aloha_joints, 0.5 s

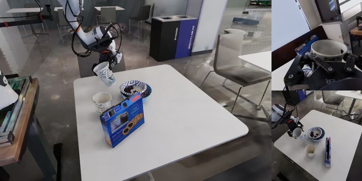R joints 25 47 -5 -99 -51 78 -3, 490 -56 182, -32 -94 -12, -84 34 -42, 81. Camera 401 -761 553, 29 76 -57, 94 -35 1
[0.429, 0.815, -0.087, -1.731, -0.886, 1.353, -0.056, 0.92]

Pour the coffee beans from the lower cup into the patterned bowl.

[0.394, 0.920, -0.049, -1.662, -0.774, 1.290, -0.260, 0.92]
